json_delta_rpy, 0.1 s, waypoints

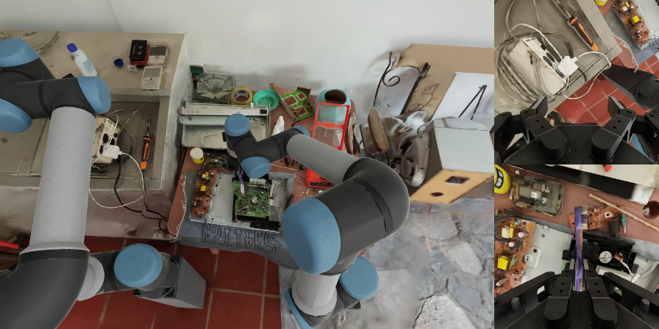R 381 48 103, 0 0 -100, 23 -97 0, 9. L 332 504 378, -1 0 -100, -67 -74 1, 85. Camera -135 -11 1067, 49 3 -87, 5 -100 0

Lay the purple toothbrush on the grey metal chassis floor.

{"right": {"position": {"x": -28.3, "y": 61.1, "z": -15.3}, "rotation": {"roll": 0.0, "pitch": 0.0, "yaw": -23.9}, "grip": 0.00}, "left": {"position": {"x": -0.1, "y": -0.4, "z": 0.5}}}
